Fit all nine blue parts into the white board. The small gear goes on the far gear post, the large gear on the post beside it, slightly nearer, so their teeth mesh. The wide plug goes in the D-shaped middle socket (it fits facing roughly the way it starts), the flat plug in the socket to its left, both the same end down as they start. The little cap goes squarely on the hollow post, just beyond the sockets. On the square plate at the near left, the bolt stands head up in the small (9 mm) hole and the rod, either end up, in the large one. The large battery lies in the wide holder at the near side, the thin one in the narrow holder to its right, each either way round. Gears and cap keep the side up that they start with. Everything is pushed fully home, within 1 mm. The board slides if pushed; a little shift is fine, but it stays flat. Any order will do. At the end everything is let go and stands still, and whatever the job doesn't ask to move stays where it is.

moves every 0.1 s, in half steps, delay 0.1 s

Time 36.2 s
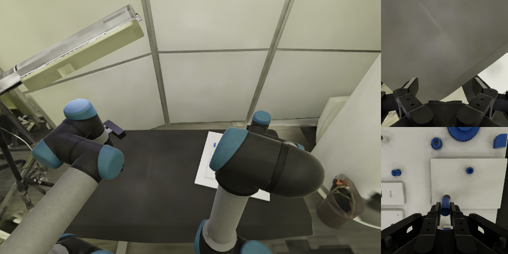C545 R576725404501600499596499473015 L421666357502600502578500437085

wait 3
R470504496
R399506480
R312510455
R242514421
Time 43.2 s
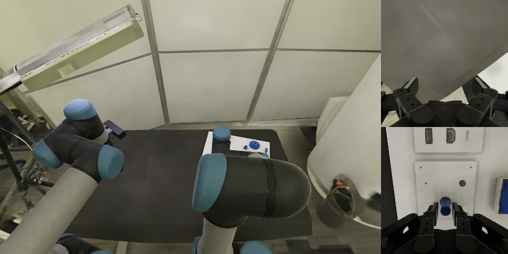C545 R531732389501600500596499473024 L421666357502600502578500437085

R500496500
R502486500
R502476500
R504466502
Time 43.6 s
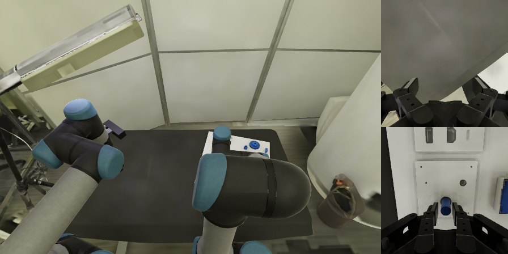C545 R531732388500600500596500473024 L421666357502600502578500437085

R508456504
R510450507
R510458507
R508468506
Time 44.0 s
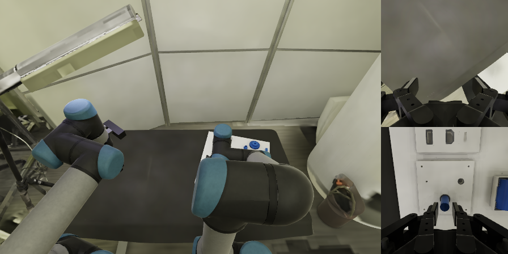C545 R531728388500600499596500473024 L421666357502600502578500437085

R506478506
R504486506
R502490504
R500494504
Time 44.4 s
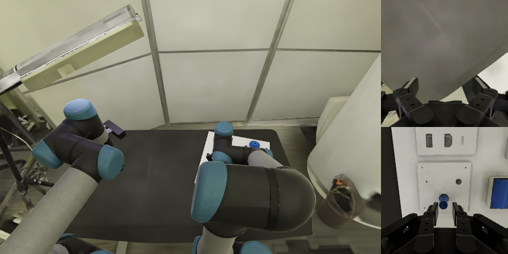C545 R532725389500600500596500473024 L421666357502600502578500437085

R500498502
hold
hold
R500504498
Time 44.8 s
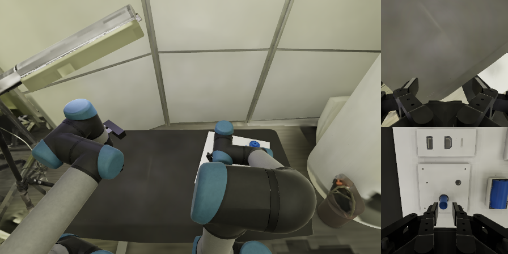C545 R532724389500600500596500473024 L421666357502600502578500437085

R500504498
R500504498
R498504498
R498504498
R498504498
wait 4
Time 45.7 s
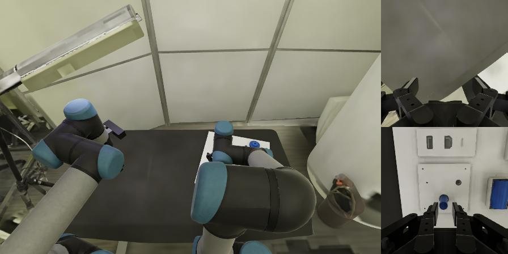C545 R532725389500600500596500473024 L421666357502600502578500437085

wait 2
R531500524
R606504576
R714514635
R701512624
R784526641
R724520602
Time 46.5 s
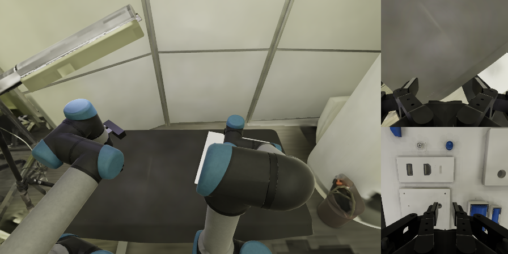C545 R549726401500600500596500473024 L421666357502600502578500437085

R767530594
R703524564
R687524549
R628516530
